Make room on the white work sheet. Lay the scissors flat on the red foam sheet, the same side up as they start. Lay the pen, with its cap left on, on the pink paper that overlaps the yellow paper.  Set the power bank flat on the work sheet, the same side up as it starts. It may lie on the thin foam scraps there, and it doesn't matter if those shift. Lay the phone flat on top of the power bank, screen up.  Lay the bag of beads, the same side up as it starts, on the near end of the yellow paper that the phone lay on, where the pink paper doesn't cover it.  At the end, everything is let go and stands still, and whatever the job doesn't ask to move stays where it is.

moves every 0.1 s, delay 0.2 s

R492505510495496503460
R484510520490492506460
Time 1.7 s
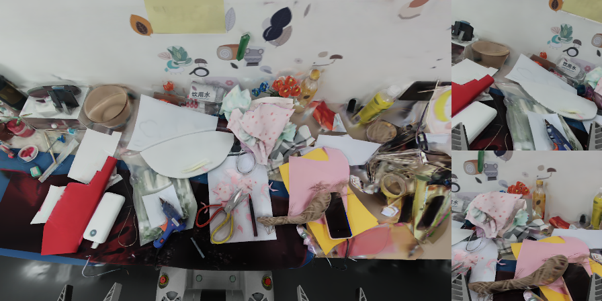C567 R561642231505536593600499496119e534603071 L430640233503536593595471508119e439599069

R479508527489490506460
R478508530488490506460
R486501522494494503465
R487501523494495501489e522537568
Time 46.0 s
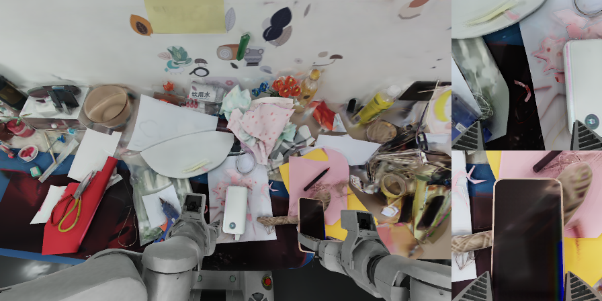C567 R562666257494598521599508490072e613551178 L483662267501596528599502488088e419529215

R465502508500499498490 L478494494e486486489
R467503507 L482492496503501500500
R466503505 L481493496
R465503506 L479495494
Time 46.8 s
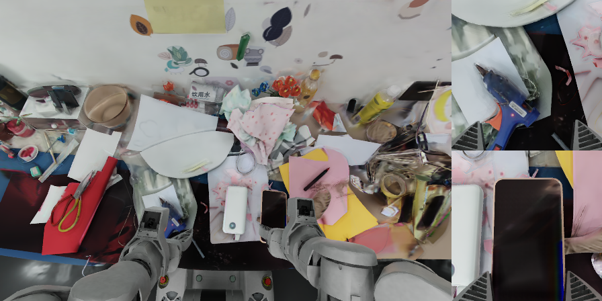C567 R535666263496598520599506490072e598547198 L464660261501595531599503488088e404523207

R467505506 L481493495
R467507507 L479494494
R469508506 L480494495502501500500
R480505503 L489496498e497489490
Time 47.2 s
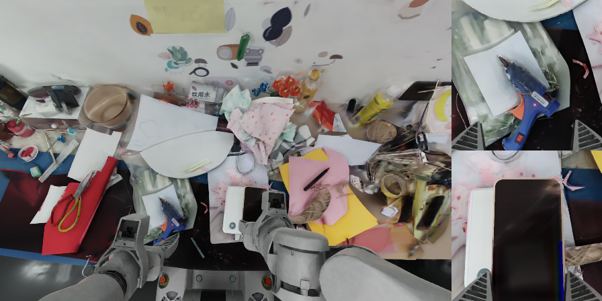C567 R522667266497598519599505490072e589548206 L456658258500594533599503489088e399519201

R487510502e491514507 L493497497e502487492
R489513502e492517506 L492494500
R491515501 L492496499
R491512502 L493497499
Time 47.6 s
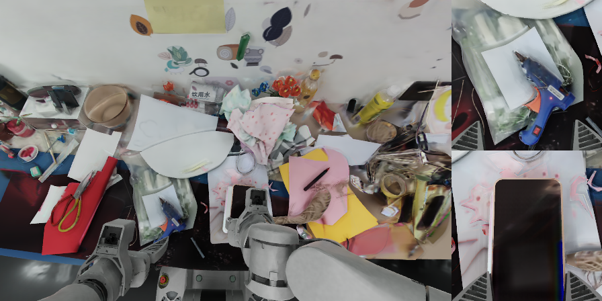C567 R516671267497598519599505490072e584551210 L450656257500594534599504489088e396517197

R491509502 L495498498
R492507502 L496498498e502493496
R493505502 L497499499e504492497
R493504503 L498497501
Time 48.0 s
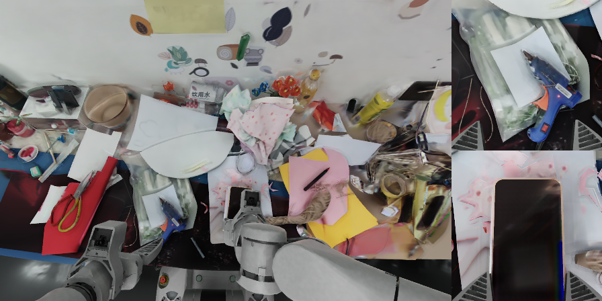C567 R514675268498598519599504490072e582555212 L447656256501594534599503489088e394516195

R493504503 L498499499
R493505502 L498499499
R494504502 L498499500501500500500
R495502502
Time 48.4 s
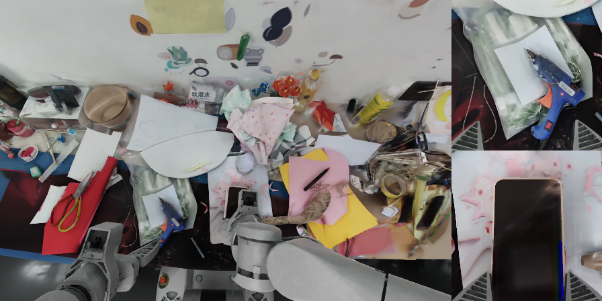C567 R513676268498598519599504490072e581556212 L446655256501594534599504489088e394515194

R496500502e499507501
R496500502e500506501
hold
hold
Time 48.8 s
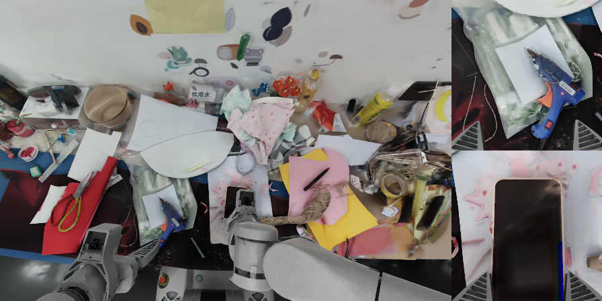C567 R512677268497598519599505490072e580557213 L446655255501594535599503489088e394515194

hold
R499500501500500499518
R499499501500500499518
R499499500500500500513
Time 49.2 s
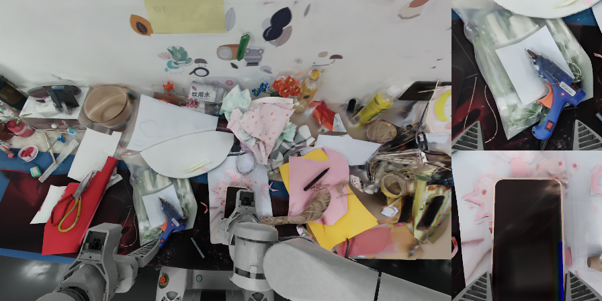C567 R512677268498598519599504490074e580558213 L446655256501594535599504489088e394515194

hold
hold
hold
hold
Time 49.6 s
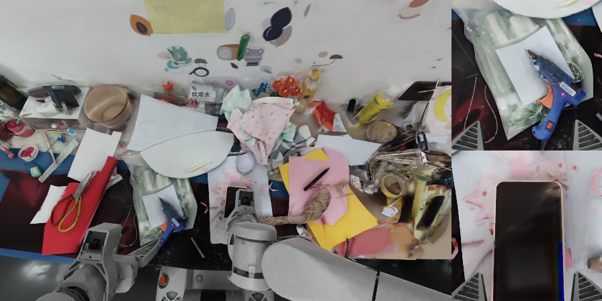C567 R511677269498598519599504490088e580557213 L446655256501594535599504489088e394515194

R501488497
R502475494
R504470490
R506472485
R505483491
R503493500
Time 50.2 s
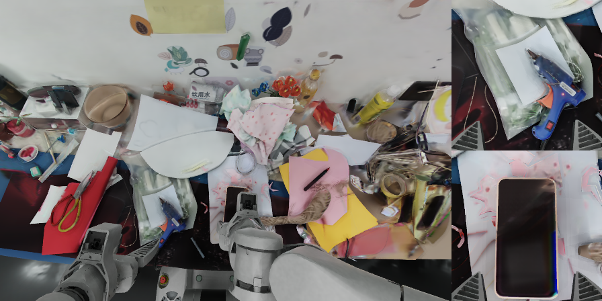C567 R512668263498598519599504490088e583553211 L446655256501594535599504488088e394515194

R501498501
hold
hold
hold
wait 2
